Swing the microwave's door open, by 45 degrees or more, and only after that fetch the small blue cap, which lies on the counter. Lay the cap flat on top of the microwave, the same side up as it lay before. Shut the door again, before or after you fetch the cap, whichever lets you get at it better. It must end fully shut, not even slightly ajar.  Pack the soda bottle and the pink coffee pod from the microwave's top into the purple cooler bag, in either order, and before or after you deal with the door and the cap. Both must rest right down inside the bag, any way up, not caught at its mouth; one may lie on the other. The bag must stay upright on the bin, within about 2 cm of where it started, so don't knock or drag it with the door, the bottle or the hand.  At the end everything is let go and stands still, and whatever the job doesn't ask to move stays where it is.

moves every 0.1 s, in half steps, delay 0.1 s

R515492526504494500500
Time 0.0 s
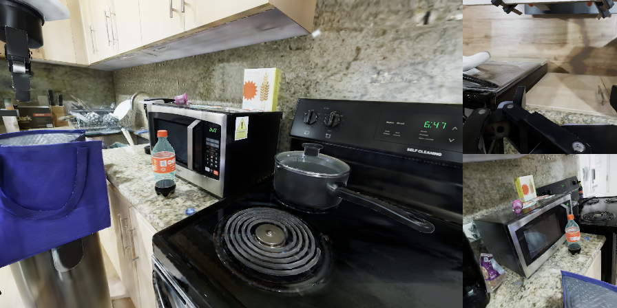C516 R394506346512596474428527564088e336438256

R531486551510488502500
R544478573512482502500
R542478565510482504500
R548474571510482504500
R554472577510480502500
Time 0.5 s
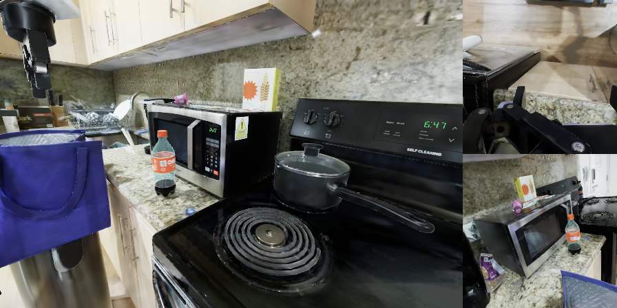C516 R398504356513597482423522561088e339437259

R560470585512478502500
R552474569510480502500
R552474571510480502500
R556472575510480502500
R558468583512478502500
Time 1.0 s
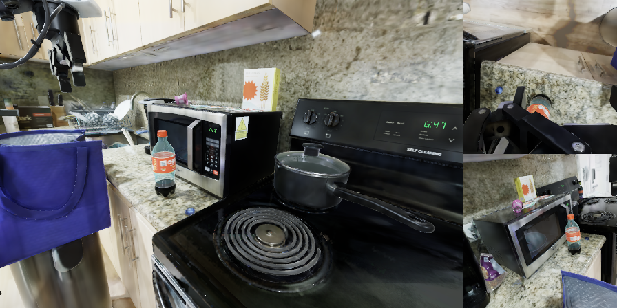C516 R406501368514599492417516553088e346435265

R552472569510480502500
R554474573510480502500
R556474577510478502500
R558472585512478502500
R550476571510482502500
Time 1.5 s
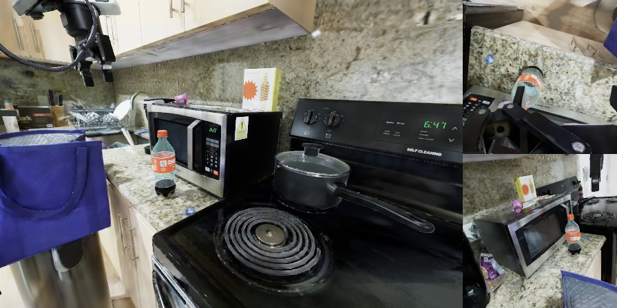C516 R414497381514599501411512544088e352434272

R550476575510480502500
R552474579512480502500
R556470587514476502500
R548474573512480504500
R548476577512480506500
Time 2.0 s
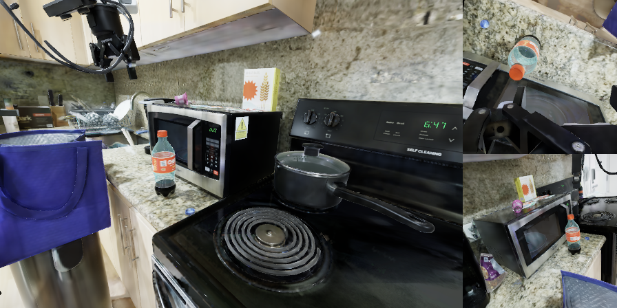C516 R422493394514598510407510535088e360434279

R548476581514480506500
R552472591516478506500
R544476575512482506500
R548476579512480506500
R550476583514478506500
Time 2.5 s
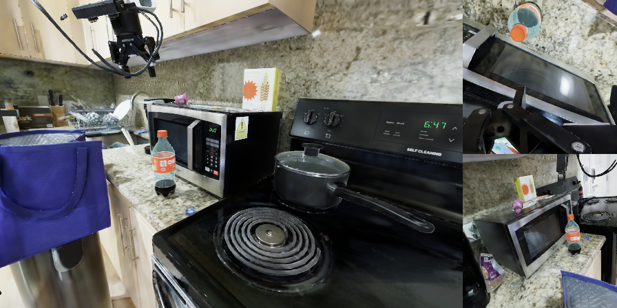C516 R429489406511598519403506525088e367436287

R554472591516476506500
R548476577514480506500
R550476579514480506500
R550476585514480504500
R554472593516476504500
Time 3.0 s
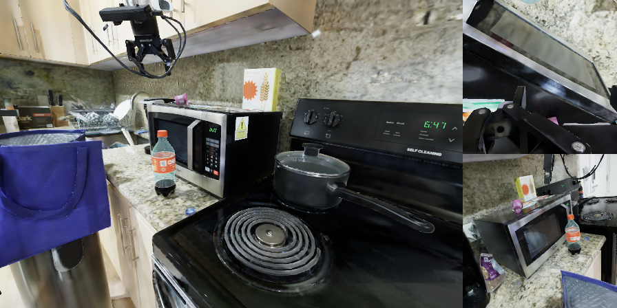C516 R437486418507596528401503515088e375440296

R546478579514480504500
R546482585514480506500
R548484587514478506500
R548482591514478506500
R540486579512480506500
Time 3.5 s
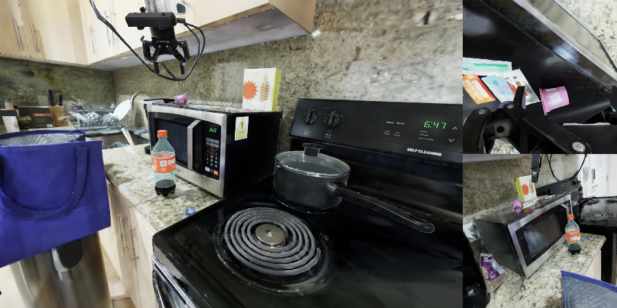C516 R445483432504593536400503504088e384446305

R530500571510484506500
R521510559506486506500
R513516552504488506500
R507516544504490506500
R505514536504492504500
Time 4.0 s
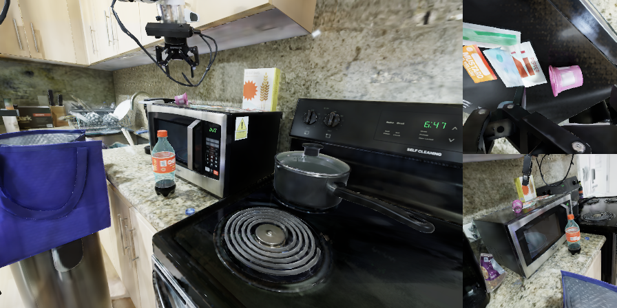C516 R450485442500591541400501498088e391454314

R503510528502492504500
R503508524502492502500
R503506522502492502500
R502508520502492502500
R504510520502494502500
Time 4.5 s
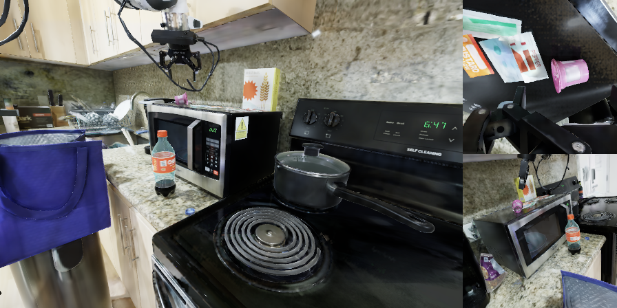C516 R450487446499591542400501496088e393458317

R502506514
R502504510
R500500508
R500498506
R500498506
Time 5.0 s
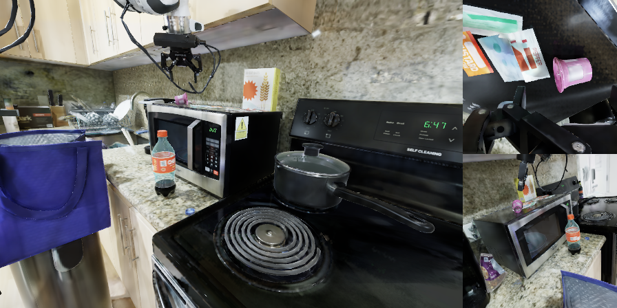C516 R451488447499591542400500496088e394459318

R498500504
hold
hold
hold
hold
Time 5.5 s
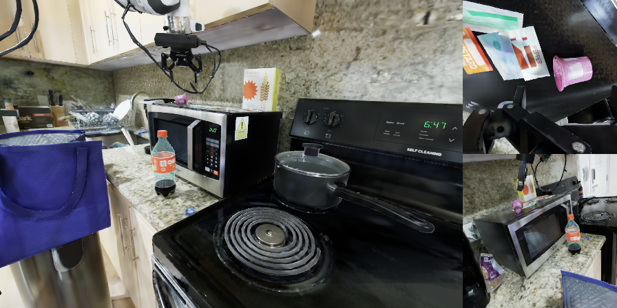C516 R451488448498591542400500494088e394460319

hold
hold
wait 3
R482516506498490500500
R464532515498480500500
R466530515500482500500
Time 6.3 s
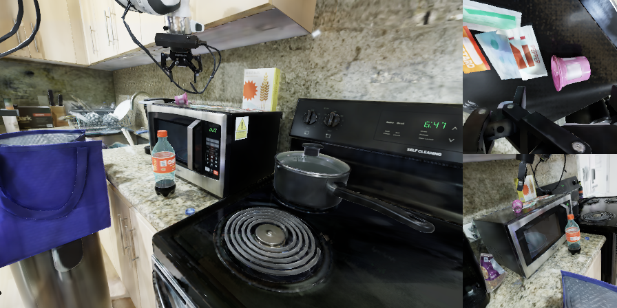C516 R449489448496591542400500490088e394461320

R476542519500488500500
R490546516
R498546518
R500542520
R500536518
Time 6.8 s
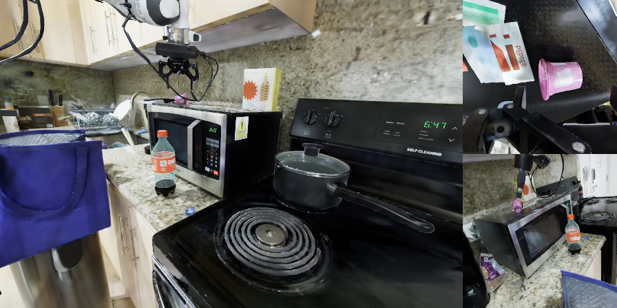C516 R445496451492591541401499485088e394462321

R500530516
R500526512
R500522510
R502522510
R502522510
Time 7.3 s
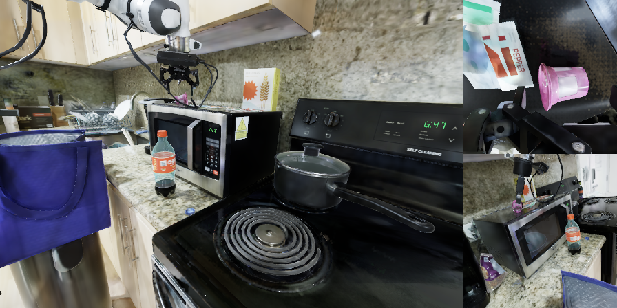C516 R445500454492591541401498484088e395464322

R502518508
R502514506
R504508504
R504506502
R504504502
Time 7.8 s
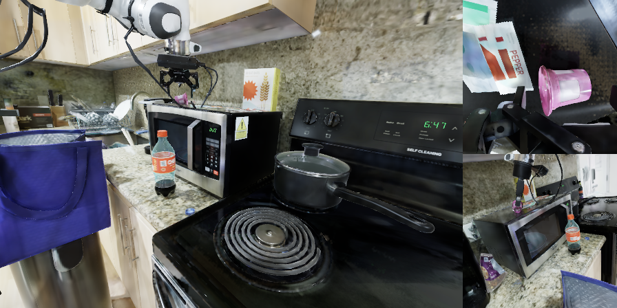C516 R445502454492591541401498484088e395464323

R504504502
R502506500
R502504498
R500500494
R500496492
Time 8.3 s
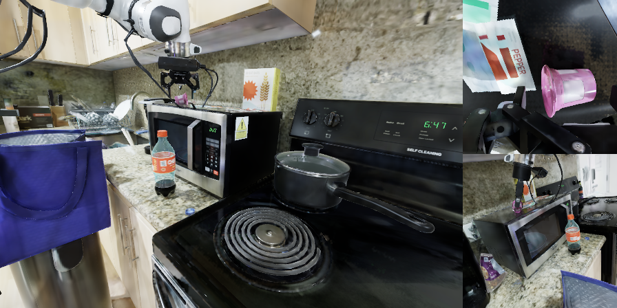C516 R445503456493590542401499485088e395464323

R500494492
R502496492
R502498494
R504502496
R504504498
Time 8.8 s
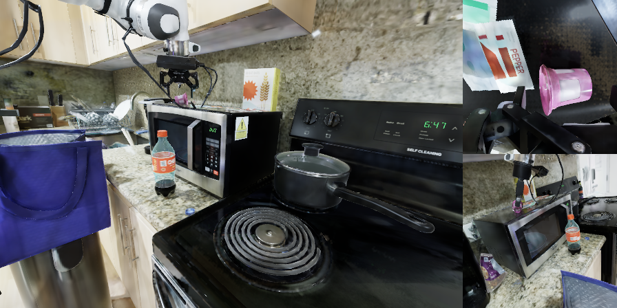C516 R445502455494591542401500485088e394463322

R502504500
hold
hold
hold
hold
R500498504500502500460
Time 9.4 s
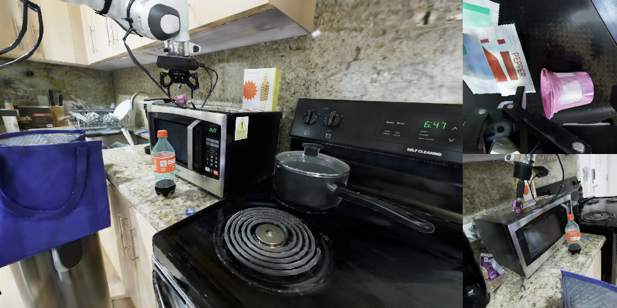C516 R445503454494591542401500485088e394463322

R500498504500502500460
R500498504500502500460
R500498504500502500460
R500498504500502500460
R500498504500502500460
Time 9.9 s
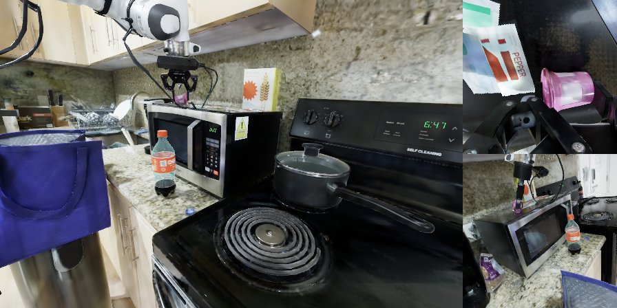C516 R445503454494591542401500485049e394463322

R500498502500500500460
R500498502500500500460
R500498502500500500460
hold
hold
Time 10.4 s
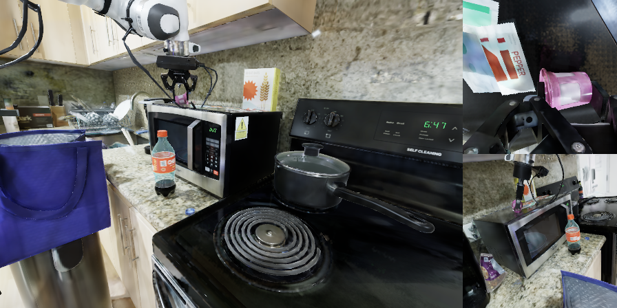C516 R445502455494591542401500485049e394463322

hold
hold
R500466494
R500430488
R471428477498496500490
R445442471496492500490
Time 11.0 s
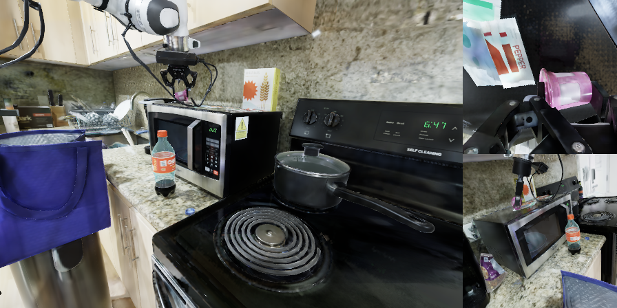C516 R445496453494591542401501485049e393462321

R431468470494492500490
R413496462490490498490
R405514454488490498490
R401526448488490498490
R427524454492492496490
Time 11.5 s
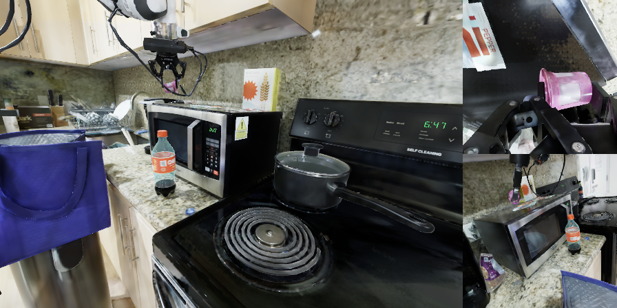C516 R431492451492592538402500479049e389456318

R427524452492492496490
R423526450492492496490
R413530448492490496490
R431524456496494496490
R427524454496492496490
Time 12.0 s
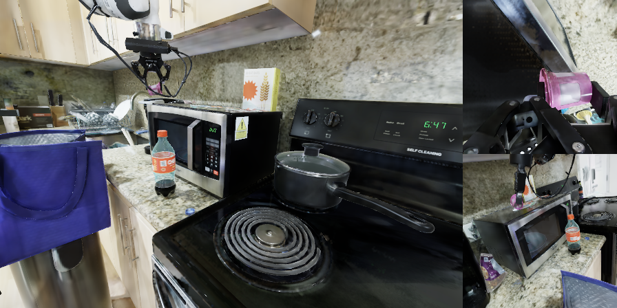C516 R417495447491594534404501473049e383449312

R425524452494492496490
R413528448494492496490
R431522458496494496490
R429522456496494496490
R427524452496492496490
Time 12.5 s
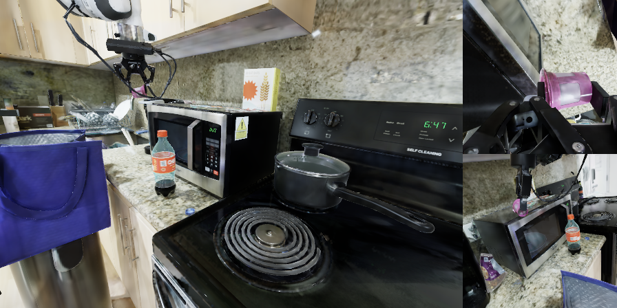C516 R404498442491595530405501468049e377445307

R417526450494492496490
R435522458496494496490
R431522458496494496490
R429524456496494496490
R419528452496492496490
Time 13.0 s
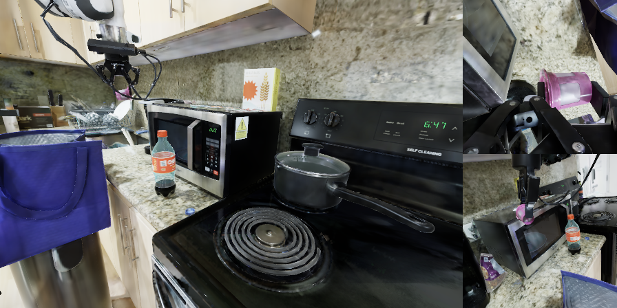C516 R391501438491596526407501463049e372442303

R437522460496494496490
R433522458496494496490
R431522456496494496490
R421526452496492496490
R439522459498494496490
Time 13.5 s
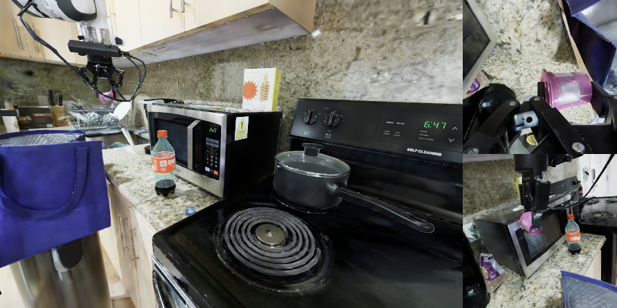C516 R376505433490597521410500457049e368440300

R437524458496494496490
R435528456496494494490
R425532454496492494490
R443528459496494494490
R443532457496494494490
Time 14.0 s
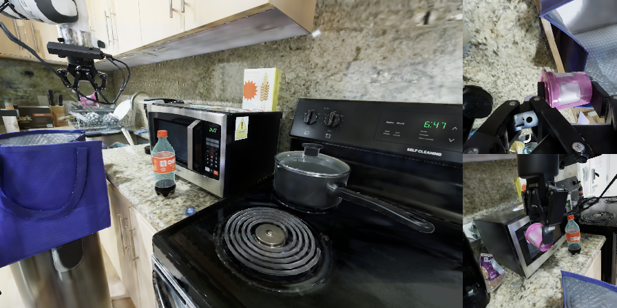C516 R362509428490598517412500452049e364438297

R445538455496494494490
R437544452496492494490
R451538459498494494490
R453544457498494494490
R457552453498494494490
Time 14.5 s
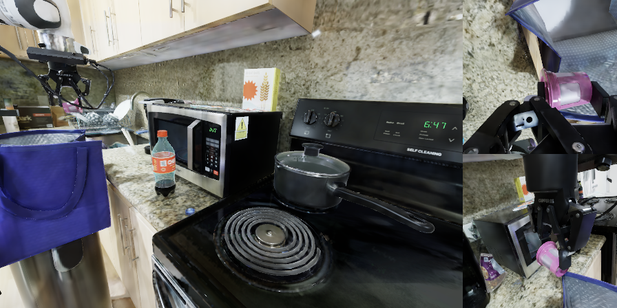C516 R351515424491599513415499447049e361438295

R455560451496494494490
R465552457498496494490
R471548459498496494490
R479540462
R485538464500496496490
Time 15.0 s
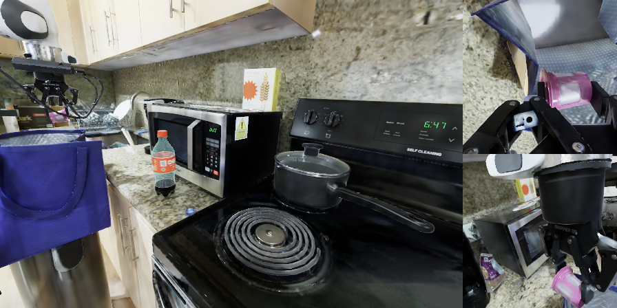C516 R342524419492599510417499444049e359437294

R487534466
R491528470
R493524472500498496490
R495520474
R495518476
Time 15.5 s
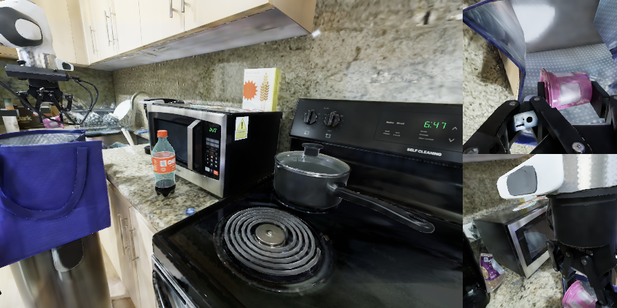C516 R339528416492599508419498442049e359437294

R495518476
R495520476502500496490
R499516478
R502510480
R506506484
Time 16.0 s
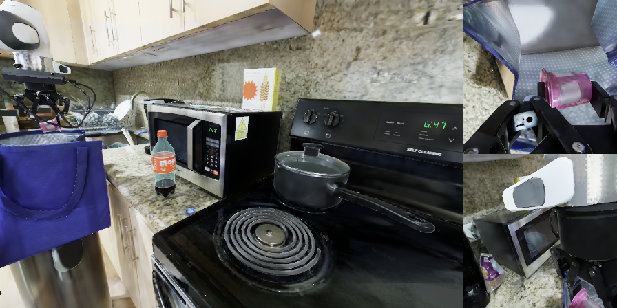C516 R337531415492599507419498441049e358437294

R508504484
R508504484
R508504484
R508502486
R506500488
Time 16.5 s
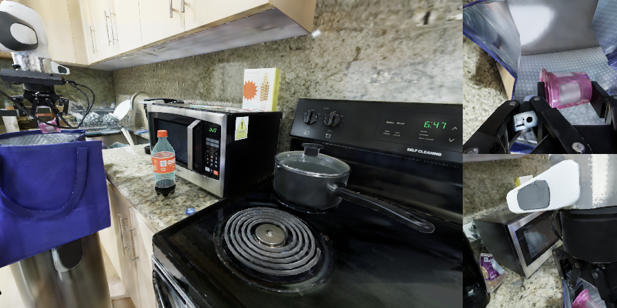C516 R338531414493599508419499441049e358437293

R504500494
R504500498
hold
hold
R498500504
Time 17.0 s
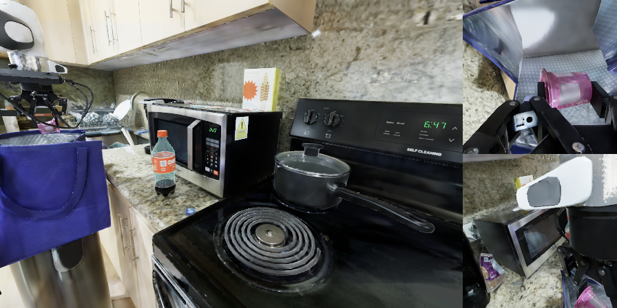C516 R339531412495599509419501442049e357436291

R496500504
R494500504
R494500504
R496500504
R496500504
R498500504
R512522488498496502490
R525542471496492500490
R525544469496490500490
R521564471494488496490
R513576478492486494490
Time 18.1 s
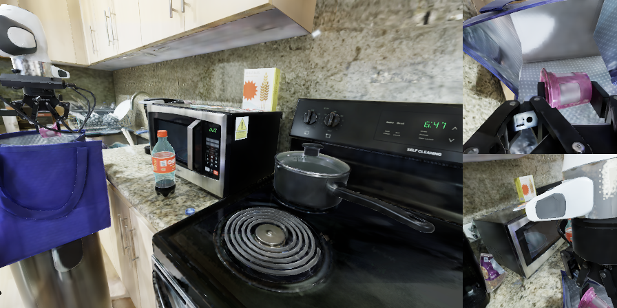C516 R341537409494600506420499440049e358437292

R510582482490484492490
R510594486488482490490
R506600490488480490490
R504596492488482490490
R500598492488484490490
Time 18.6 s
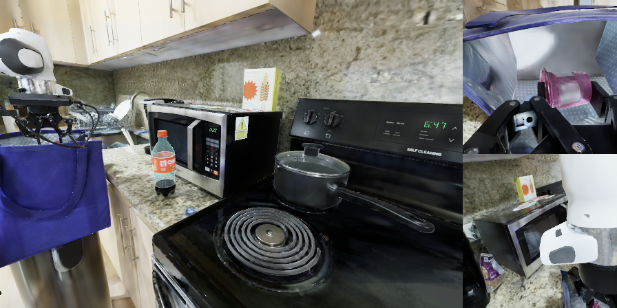C516 R343552406498600499426498433049e361439299

R498598492488486490490
R496594494488490490490
R494596494488492490490
R496596496486494488490
R496592500488494490490
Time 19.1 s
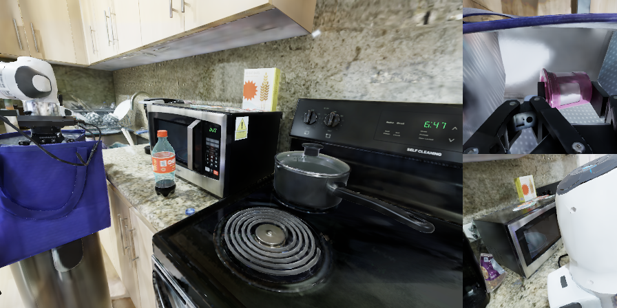C516 R342569403503599490430495428049e365444310

R494594500486496490490
R492596498484498492490
R494586500484500492490
R490588496482502494490
R490590492480504494490
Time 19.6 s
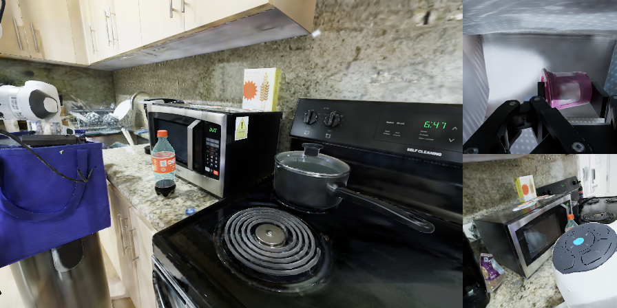C516 R340585402504598482431489428049e368452321

R492576492482504494490
R488578490480508498490
R484580488480512502490
R476580493476516503490
R466580495472522503490
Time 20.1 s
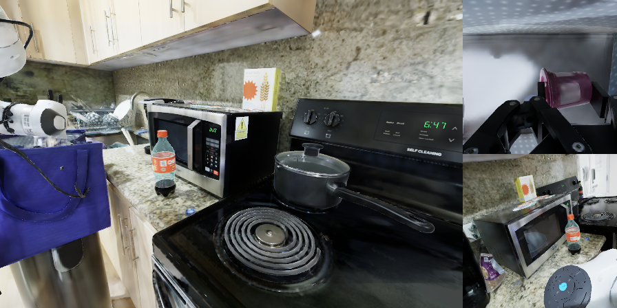C516 R336599400499596472428480434049e370462331

R456576501468526501490
R448570507468526499490
R460552509474520497490
R462546509478518495490
R468538507482518492490
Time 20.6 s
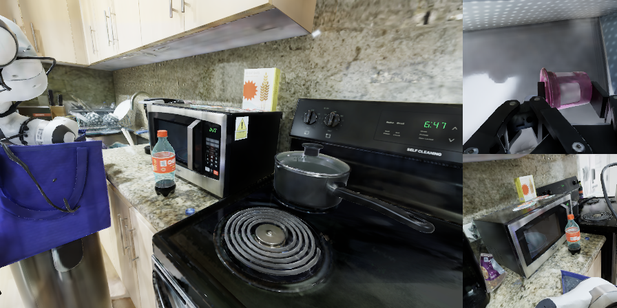C516 R328610400491591459420469449049e370475340

R470534503484518490490
R480526500486512490490
R482524496488510490490
R484522496488510490490
R486522494488510490490
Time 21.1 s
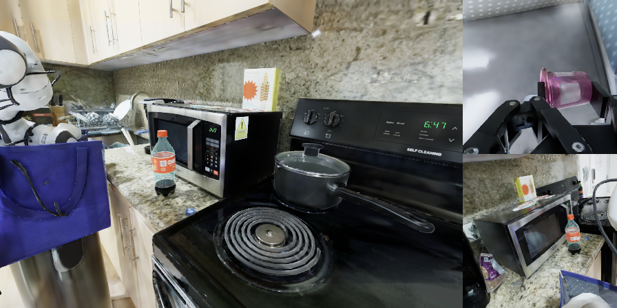C516 R323614402488588455415467458049e368481344

R488522494488508490490
R488522494490508490490
R488522494490508490490
R490520492490508490490
R496516492490504492490
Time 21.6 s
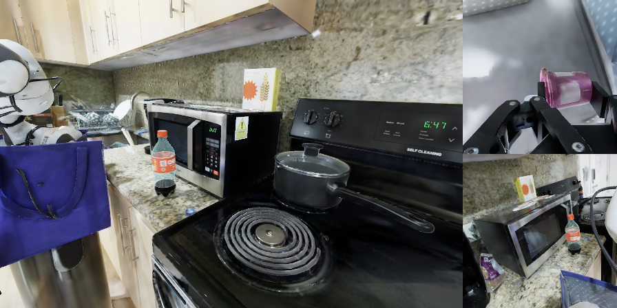C516 R320616402486587453413467464049e367485346

R500512492492502492490
R504510492494500492490
R504508490494500492490
R504506490494498492490
R504506490494498492490
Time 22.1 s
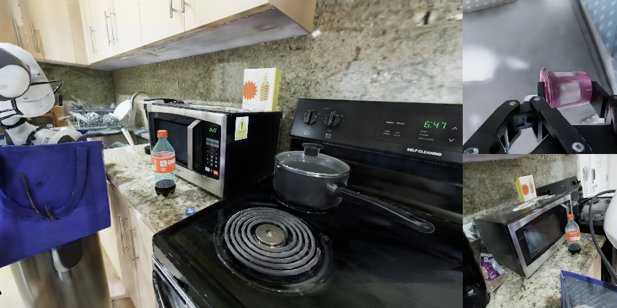C516 R319617402486586452412467466049e366486346

R502506492496498494490
R500504496
R502502498
hold
hold
